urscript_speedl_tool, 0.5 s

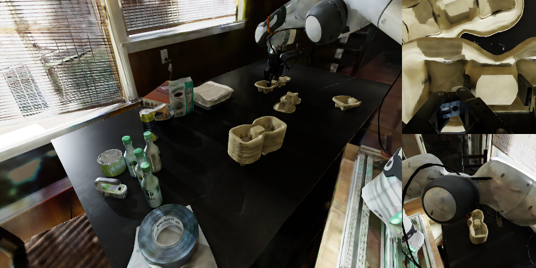R 382 434 1058, 4 100 -2, -80 1 -60, 57. Camera 540, -2 58 81, 100 4 0

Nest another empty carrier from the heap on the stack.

speedl(in_tool([0.059, 0.089, -0.128, 0.00, -0.01, 0.04]), a=5)
rq_move(207)
